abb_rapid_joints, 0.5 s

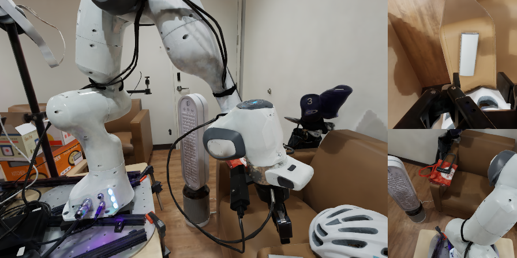R joints -42 21 4 -139 13 174 -25, 431 -336 113, 23 -11 -97, 42 91 0, 50. Camera 115 -637 517, 28 91 -30, 95 -31 -4
MoveAbsJ [-41.7,21.2,4.4,-138.8,12.7,174.1,-25.2], vmax, fine, tool0;
g_MoveTo 49.9;

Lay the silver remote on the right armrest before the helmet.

MoveAbsJ [-41.4,21.2,4.0,-138.1,12.4,173.0,-25.0], vmax, fine, tool0;
g_MoveTo 49.6;
